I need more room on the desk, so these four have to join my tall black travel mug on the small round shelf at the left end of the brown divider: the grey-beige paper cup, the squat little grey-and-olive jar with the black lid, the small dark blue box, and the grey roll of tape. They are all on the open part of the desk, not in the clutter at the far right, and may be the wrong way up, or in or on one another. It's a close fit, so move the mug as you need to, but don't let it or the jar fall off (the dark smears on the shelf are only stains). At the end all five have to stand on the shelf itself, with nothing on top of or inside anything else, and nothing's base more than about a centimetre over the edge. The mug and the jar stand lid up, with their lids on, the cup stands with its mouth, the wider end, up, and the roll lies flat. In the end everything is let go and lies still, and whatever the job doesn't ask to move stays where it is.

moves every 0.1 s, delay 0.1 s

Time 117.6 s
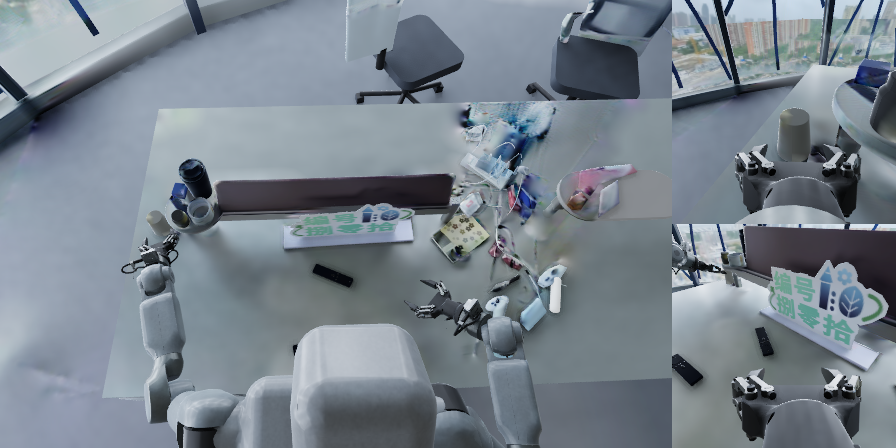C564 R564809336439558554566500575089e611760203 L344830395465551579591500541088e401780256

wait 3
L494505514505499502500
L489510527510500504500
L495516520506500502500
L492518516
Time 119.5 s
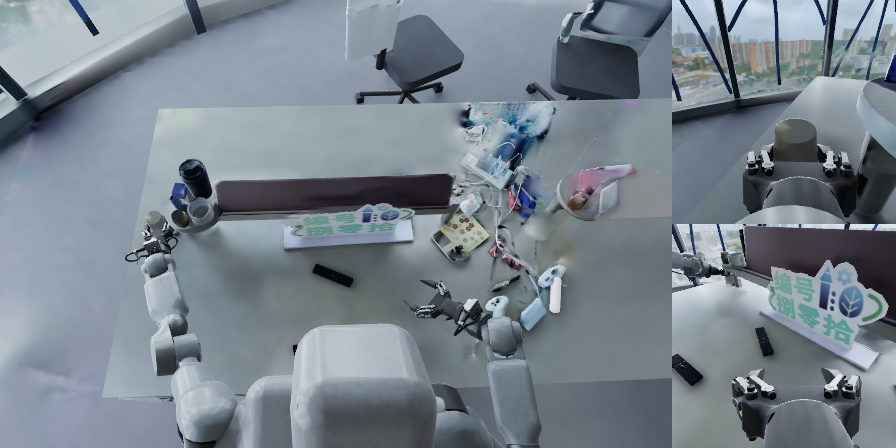C564 R564809336439558554566500575089e611760203 L335838413462541583591500541064e403771279

L500483493
L501479481
L505481473
L507487471
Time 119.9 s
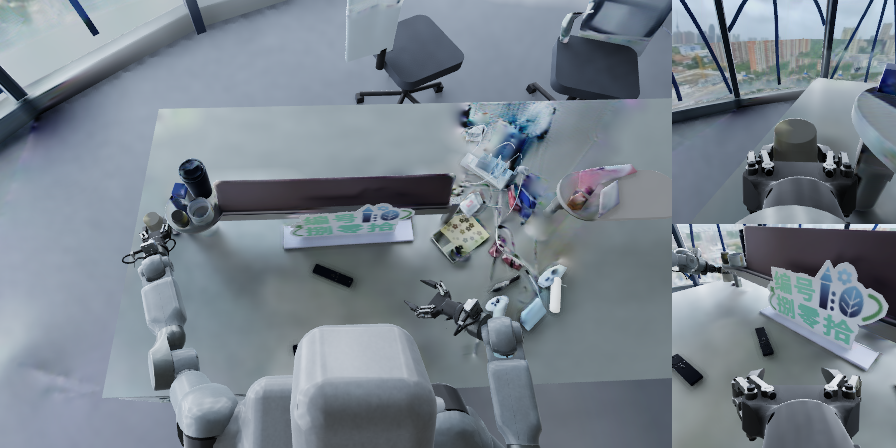C564 R564809336439558554566500575089e611760203 L337834406463542583591500541064e402775269

L506488477
L505489482
L504493484
L503494487
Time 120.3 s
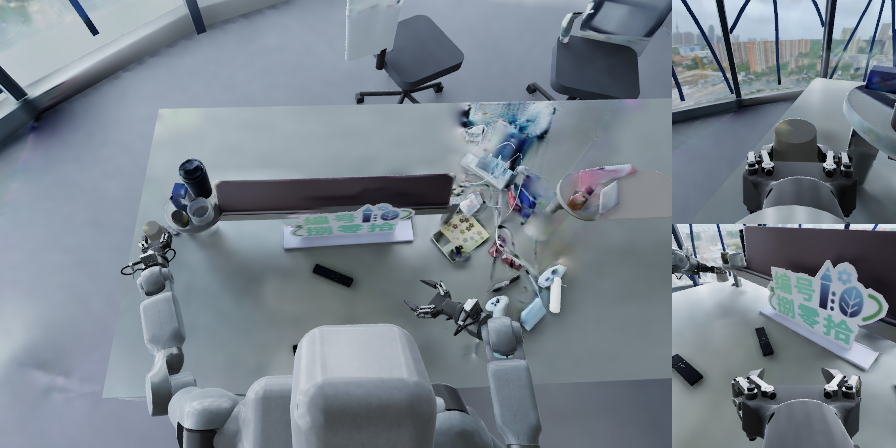C564 R564809336439558554566500575089e611760203 L340831398463541583591500541064e401779257

L501495489
L501496491
L500496492
L500496493
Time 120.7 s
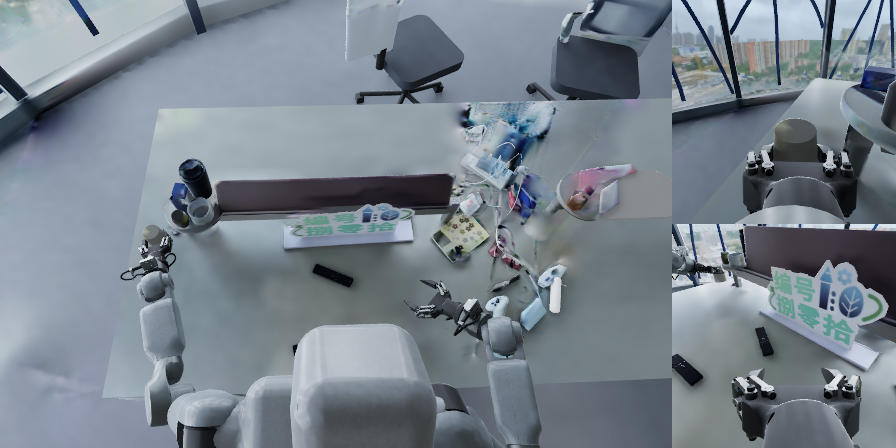C564 R564809336439558554566500575089e611760203 L341830394463541583591500541064e401781252

L500497494
L500498494
L500498494
L499498496
